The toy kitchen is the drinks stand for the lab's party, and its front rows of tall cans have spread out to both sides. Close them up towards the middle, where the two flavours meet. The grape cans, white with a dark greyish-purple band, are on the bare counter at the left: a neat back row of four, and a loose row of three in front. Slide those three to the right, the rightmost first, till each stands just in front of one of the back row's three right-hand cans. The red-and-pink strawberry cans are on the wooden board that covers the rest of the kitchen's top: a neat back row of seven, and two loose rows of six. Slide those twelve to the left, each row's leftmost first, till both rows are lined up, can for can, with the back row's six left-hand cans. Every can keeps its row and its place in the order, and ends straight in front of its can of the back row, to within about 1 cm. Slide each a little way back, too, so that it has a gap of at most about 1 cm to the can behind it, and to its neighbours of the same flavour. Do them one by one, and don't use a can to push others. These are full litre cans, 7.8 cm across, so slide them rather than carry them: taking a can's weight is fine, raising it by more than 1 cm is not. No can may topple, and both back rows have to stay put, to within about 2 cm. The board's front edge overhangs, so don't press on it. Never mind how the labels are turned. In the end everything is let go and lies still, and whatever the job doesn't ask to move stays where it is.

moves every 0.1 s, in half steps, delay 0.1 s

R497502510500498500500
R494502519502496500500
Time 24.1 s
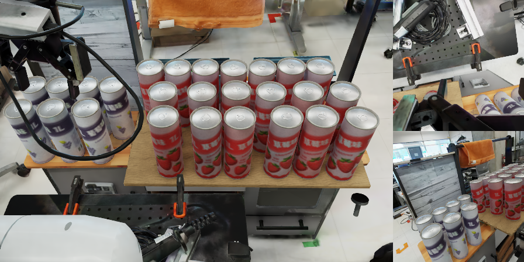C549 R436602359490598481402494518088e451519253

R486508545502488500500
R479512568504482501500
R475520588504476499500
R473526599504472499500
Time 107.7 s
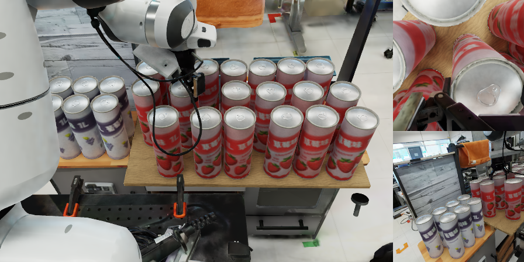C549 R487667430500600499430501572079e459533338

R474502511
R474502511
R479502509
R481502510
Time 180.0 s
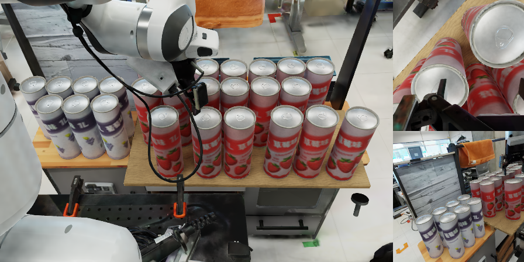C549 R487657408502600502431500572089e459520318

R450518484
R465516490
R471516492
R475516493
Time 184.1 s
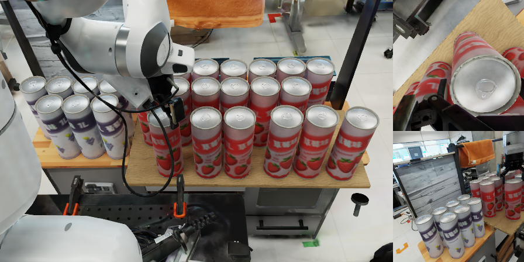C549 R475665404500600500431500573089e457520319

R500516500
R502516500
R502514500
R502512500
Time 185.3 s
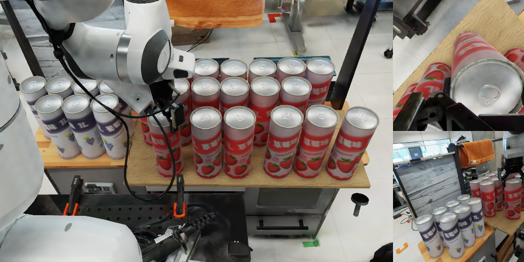C549 R475668404500600500431500572079e457522322

R498490498500500500492
R498488498500500500492
R498486498
R498486498
R498486498
R498486498
R498486498
R498488498
R498488498
R498488498
R498490498
R498490498
R498492498
R500492498
R500494502
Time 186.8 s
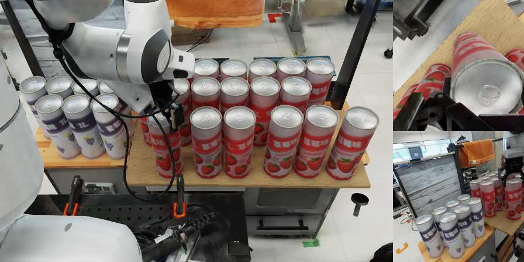C549 R474668404500600499431500572079e457522321

R501494504
R501494504
R501494504
R501494504
R501494504
R501494504
R502496502
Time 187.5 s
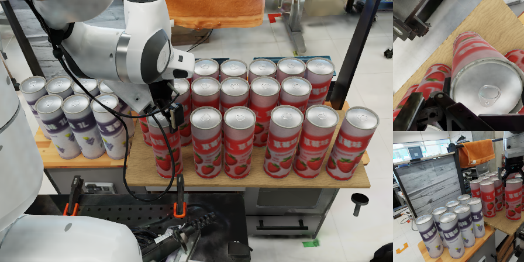C549 R474667404500600500431500572079e457521321

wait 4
R495504505
R491506509
R478506517
R466508526
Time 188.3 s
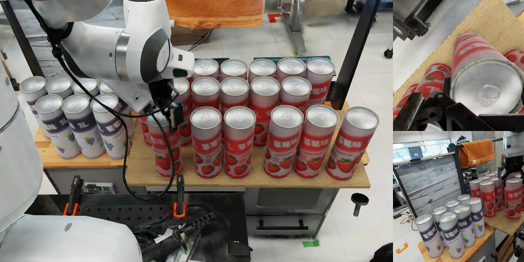C549 R474667404500600500431500572079e457521321

R456508533
R451506540
R463508536
R467510536
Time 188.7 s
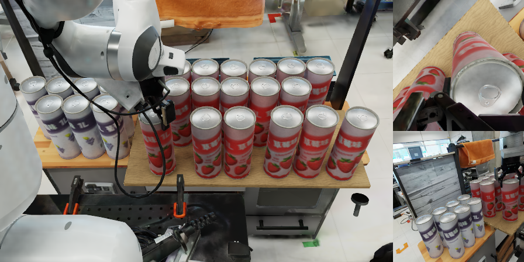C549 R468666406500600501430499571079e455521321

R473512535
R478512531
R478512529
R480512528
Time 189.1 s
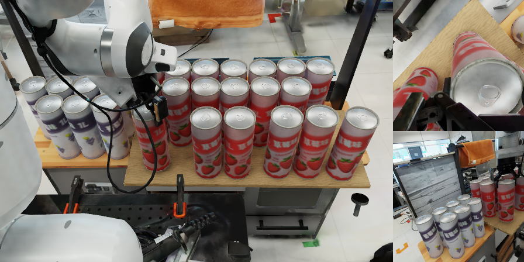C549 R464666409500600501430499571079e454522322

R480512528
R483512526
R483512524
R487512523
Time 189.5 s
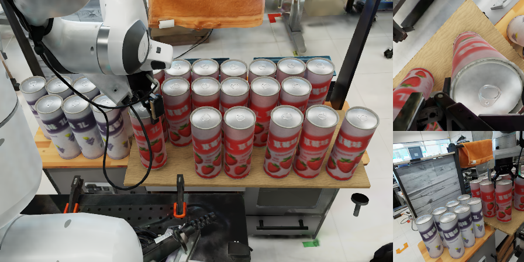C549 R462666410500600501430499571079e454522323

R490512519
R494514517
R496516516
R496518514
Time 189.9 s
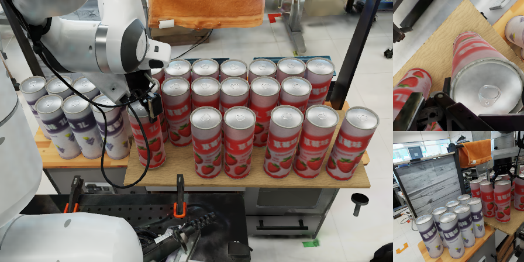C549 R461666411500600501430499571079e453522323

R496518514
R496516516
R496514516
R496514518
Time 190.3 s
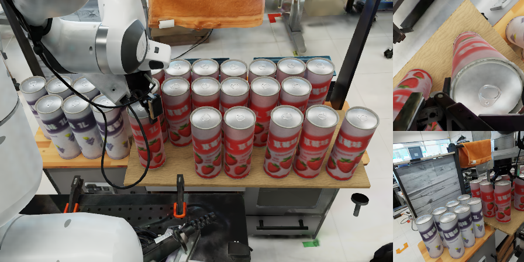C549 R461667411500600501430499572079e453523324

R496512516
R497510510
R498506504
hold
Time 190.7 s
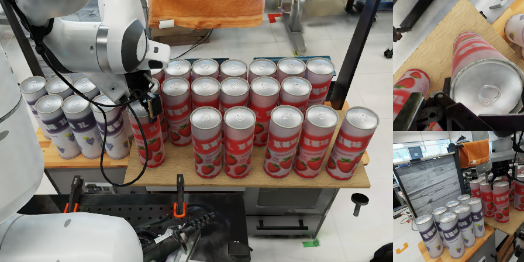C549 R460668413500600500431500572079e453524326

hold
hold
hold
R500500498500500502514
R500500498500500502509
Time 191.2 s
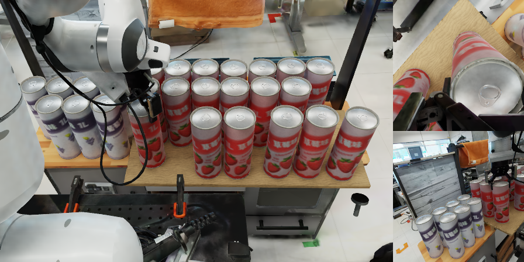C549 R460668413500600500431500573079e453524326

R500496498500500502509
R499498492
R500496484
R500490484
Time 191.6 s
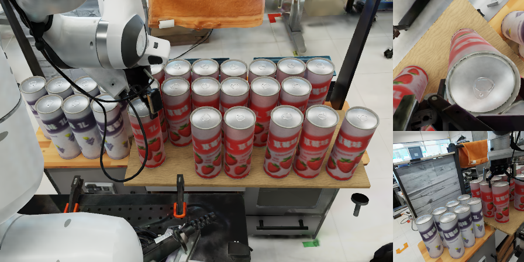C549 R460666415500600501431499572088e453524325

R500478484
R500468484
R502460486
R502458486
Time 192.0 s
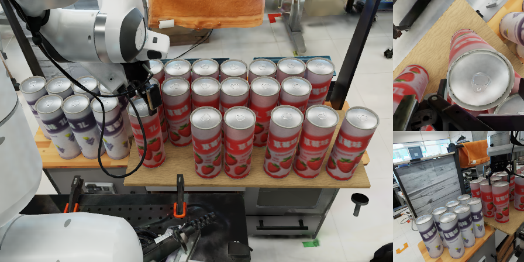C549 R460661415500600501431499573088e453522323

R517468480
R532480474
R563498468
R588512461
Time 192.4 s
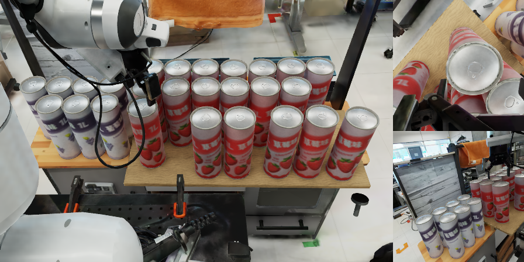C549 R461654415499600502432498573088e454520318

R577520461
R580526456496496499500
R580526454496494499500
R574526457496494499500
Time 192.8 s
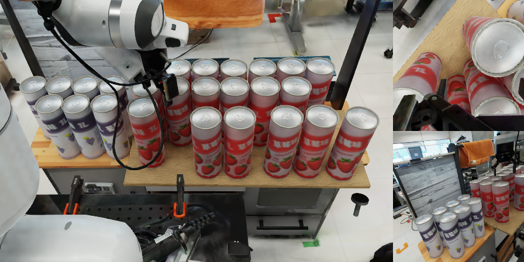C549 R471654413500600502433499574088e456520317

R584526456498494500500
R588528457498494500500
R575528461498494500500
R571530463498494502500
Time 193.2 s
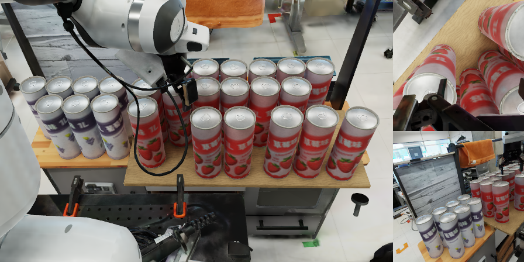C549 R484655409500600500433500574088e459520317

R563532468500494502500
R556534471
R541534475
R533534480
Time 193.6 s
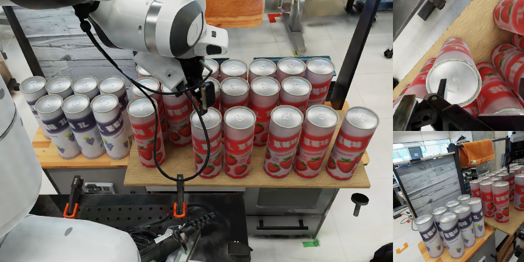C549 R493655407501600500432500574088e460520316

R529534481
R526534483
R528534483
R524534485
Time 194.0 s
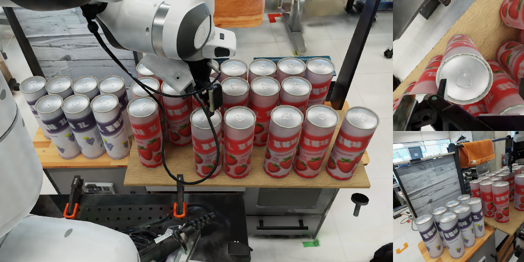C549 R497655405501600500432501573088e462520316

R524534485
R524532487
R522532487
R518532488
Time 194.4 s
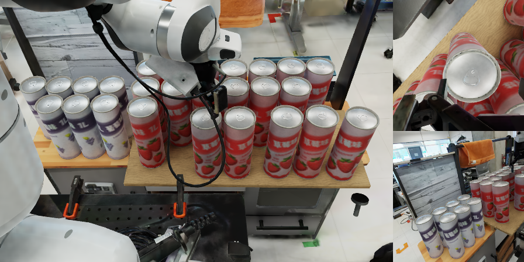C549 R500656404501600500432500573088e462520317

R515530490
R511530491
R511530493
R509530493
